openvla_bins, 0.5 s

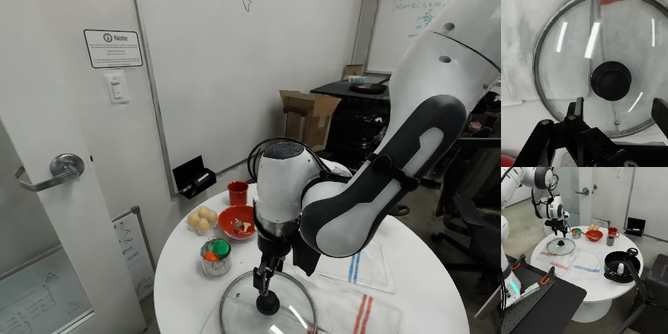R 47 268 576, -2 88 47, -53 39 -75, 72. Camera 624, 0 -89 -46

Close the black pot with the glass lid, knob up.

128 128 128 128 128 128 211
